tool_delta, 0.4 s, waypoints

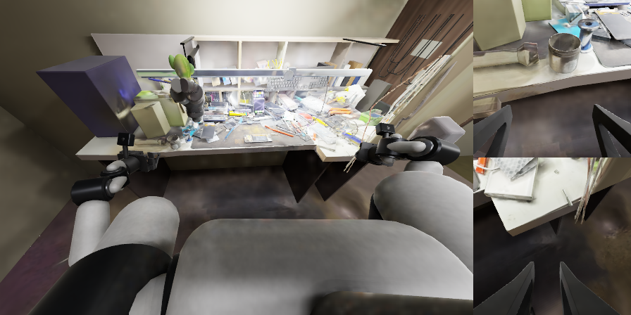R 520 384 385, 26 73 63, 93 -1 -37, 23. L -360 401 395, 8 40 91, 100 0 -9, 73. Base. Camera 489, 1 72 69, 100 -2 0

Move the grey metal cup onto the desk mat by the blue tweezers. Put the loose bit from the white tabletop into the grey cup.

R501500500500501499501 L501500499500500500501 B520500501
